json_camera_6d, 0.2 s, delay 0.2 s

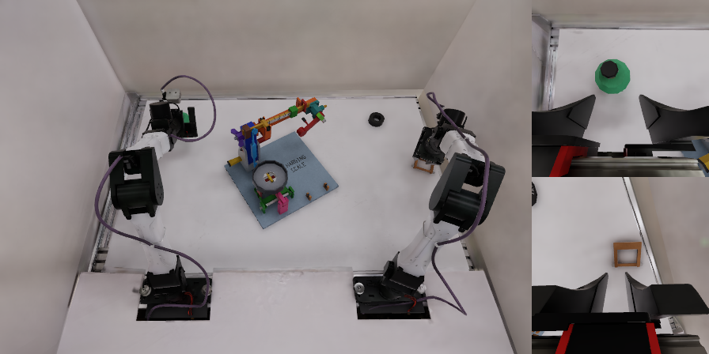R 528 -64 1053, 22 3 98, 91 35 -21, 33. L -306 -176 1117, -1 -42 91, 100 -3 0, 92. Camera 950, -1 -50 -87
{"right": {"position": [0.528, -0.064, 1.053], "rotation": [0.345, -0.937, -0.050, 0.914, 0.347, -0.212], "gripper": 0.033}, "left": {"position": [-0.306, -0.176, 1.117], "rotation": [-0.028, -0.907, -0.421, 1.000, -0.031, -0.001], "gripper": 0.092}}

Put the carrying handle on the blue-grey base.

{"right": {"position": [0.529, -0.063, 1.061], "rotation": [0.330, -0.943, -0.050, 0.919, 0.333, -0.209], "gripper": 0.034}, "left": {"position": [-0.308, -0.177, 1.118], "rotation": [-0.033, -0.907, -0.420, 0.999, -0.040, 0.008], "gripper": 0.093}}
